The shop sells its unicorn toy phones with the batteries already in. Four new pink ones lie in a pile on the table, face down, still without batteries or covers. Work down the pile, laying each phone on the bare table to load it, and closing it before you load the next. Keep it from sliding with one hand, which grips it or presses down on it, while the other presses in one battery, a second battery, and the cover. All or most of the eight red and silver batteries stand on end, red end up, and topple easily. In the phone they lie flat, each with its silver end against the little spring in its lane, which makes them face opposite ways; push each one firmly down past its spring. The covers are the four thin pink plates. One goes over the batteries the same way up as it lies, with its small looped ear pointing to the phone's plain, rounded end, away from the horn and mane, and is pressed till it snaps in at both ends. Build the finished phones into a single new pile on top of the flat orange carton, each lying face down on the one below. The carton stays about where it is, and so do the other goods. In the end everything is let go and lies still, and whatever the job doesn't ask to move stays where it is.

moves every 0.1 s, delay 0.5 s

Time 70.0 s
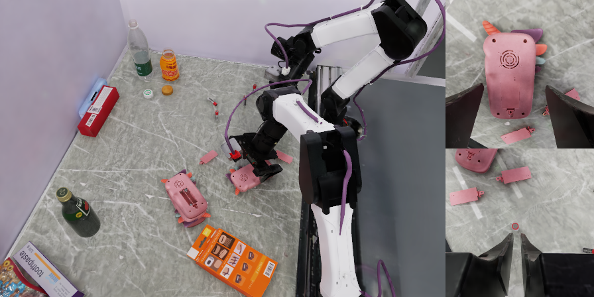C554 R538697425446555436423499564012 L522705381458588477449498586085

L500516496496501500500
L500515496496501500500
L500512497497501500500
L500506498
hold
L499498500
L499498500
L499498500
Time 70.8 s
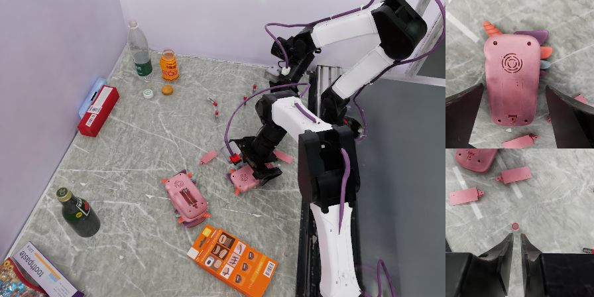C554 R538697425446555436423499564012 L522709380458587475449500586085

L500498500
L500498500
L500498500
L500498500
L500498500
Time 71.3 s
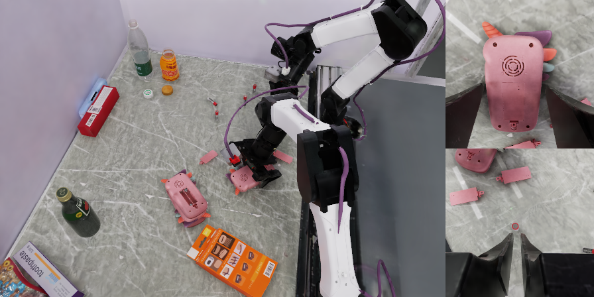C554 R538697425446555436423499564012 L522710380458587475450501587085

L501498500
L501498500500499500460
L501498500500499500460
L501498500500499500460
L501498500500500500460
L501498500500500500460
L501498500500500500460
L501492498
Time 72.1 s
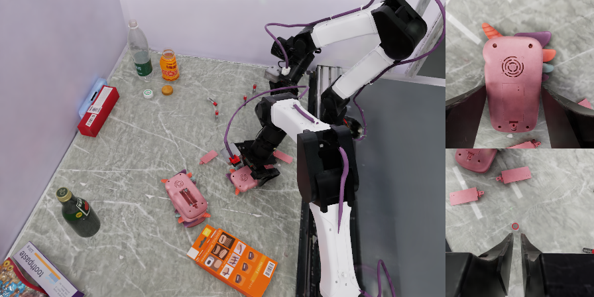C554 R538697425446555436423499564012 L522710379458587475450501587070

L501486497499501499490
L498480500501506500490
L494474505504511501490
L488470496506525502490
L483469484507537503490
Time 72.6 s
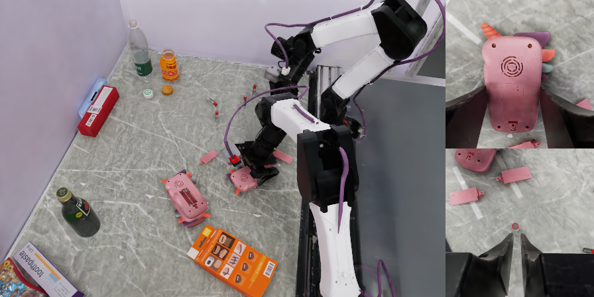C554 R538697425446555436423499564012 L522710379458587474450501587067

L479470462505545503490
L474470455505550504490
L474474448505552504490
L478480443503554503490
L482486443504553502490
